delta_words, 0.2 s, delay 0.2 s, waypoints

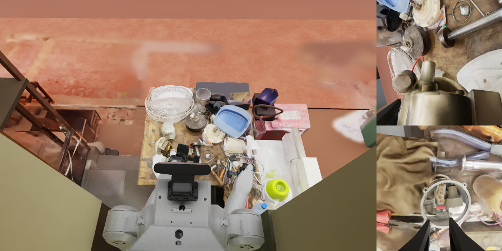R 318 1507 481, -7 100 2, 7 -1 100, 20. L -45 1272 573, 19 77 60, -16 63 -76, 80. Camera 1623, -2 86 52, 100 2 0

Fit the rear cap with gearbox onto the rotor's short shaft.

R up 1 away 1 tipaway 0 open 1 L left 24 up 1 near 3 tipnear 3 ccw 3 tipleft 17 close 41
